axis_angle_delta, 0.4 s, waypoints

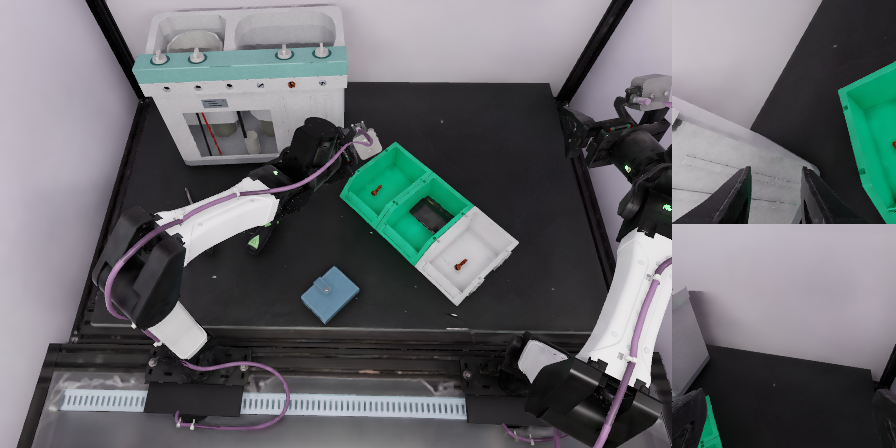R 335 -353 404, 95 26 -19, 26 -96 -1, 86. L 402 30 232, 82 -38 -43, -57 -48 -67, 25. Camera -176 22 955, 47 3 -88, 4 -100 -1

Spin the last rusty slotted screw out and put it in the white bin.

right position: 0.0 0.0 -0.1; rotation: 0.66 0.51 0.55 0.1; gripper: 8.6
left position: 1.7 5.2 2.7; rotation: 0.51 -0.77 0.39 23.9; gripper: 2.5
